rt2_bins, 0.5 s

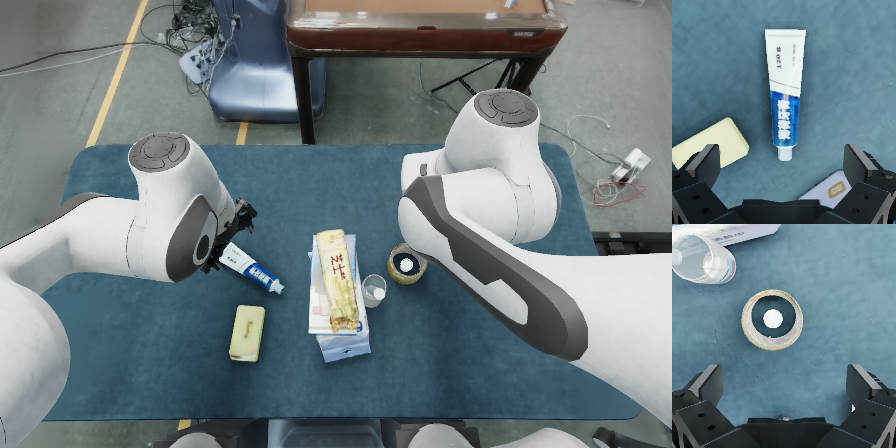R 435 -239 234, 0 1 -100, 99 -14 -1, 84. L 413 153 198, -1 0 -100, 81 -59 -1, 85. Camera 164 -47 875, 40 -1 -92, -3 -100 0

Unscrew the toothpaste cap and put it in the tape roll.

0 128 127 129 129 128 128 1 128 128 128 128 128 128 0
